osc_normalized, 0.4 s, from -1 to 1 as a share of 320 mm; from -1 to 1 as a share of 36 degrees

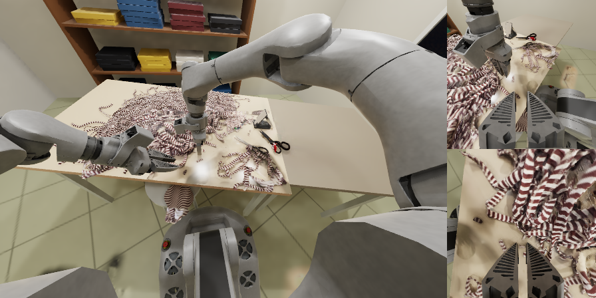R 499 21 15, 0 0 -100, 100 -2 0, 21. L 359 123 125, 26 -59 -77, -91 -40 0, 29. Base. Head -10 51. Camera 47 13 592, 61 -16 -77, -15 -98 9

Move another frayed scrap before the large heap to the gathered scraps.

[-0.006, -0.002, 0.000, -0.001, 0.002, 0.007, 0.83, 0.000, 0.000, 0.000, 0.000, 0.000, 0.000, 0.50, 0.000, 0.000, 0.000, 0.000, 0.000]
